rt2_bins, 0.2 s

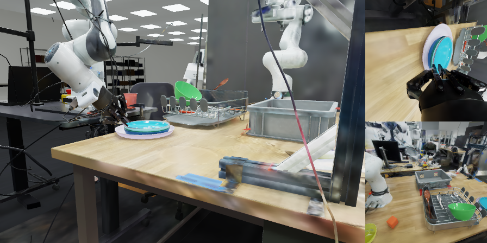R 416 -203 65, 18 68 -71, 16 69 71, 14. Camera 1098 -900 237, -52 84 -18, 85 53 0

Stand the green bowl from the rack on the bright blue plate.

0 128 134 142 125 130 128 208
